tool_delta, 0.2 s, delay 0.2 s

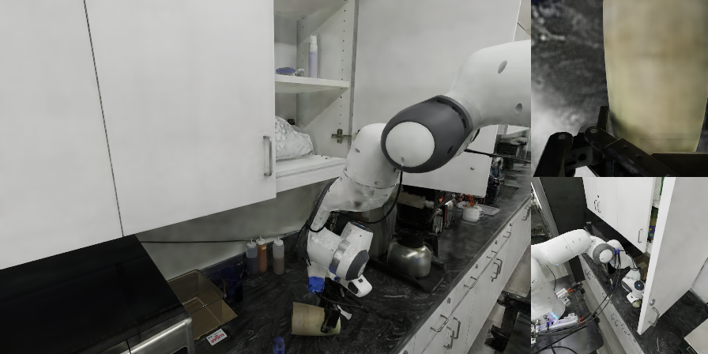R 166 644 699, -30 95 3, 10 0 100, 88. Camera 685, -1 23 97, 100 2 0

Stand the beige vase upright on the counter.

R487499498499463500500
